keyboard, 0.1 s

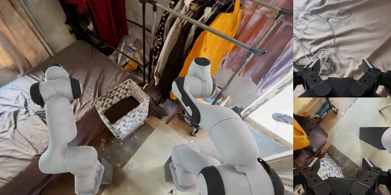R 245 855 480, -1 100 -4, 2 -4 -100, 85. L -663 1146 776, -21 96 19, 73 3 68, 85. Camera 1296, 1 86 51, 100 -1 0

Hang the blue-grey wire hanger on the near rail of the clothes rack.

L> a5 f8 i1 q2
